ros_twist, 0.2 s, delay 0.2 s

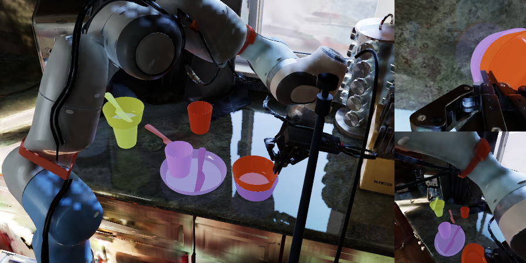R 432 -372 75, -9 26 -96, -34 90 27, 2. Camera -547 -463 889, 77 25 -59, 30 -95 0

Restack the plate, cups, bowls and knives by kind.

twist: {linear: {x: -0.001, y: 0.002, z: 0.001}, angular: {x: 0.00, y: 0.00, z: 0.00}}
gripper: {position: 0.000}
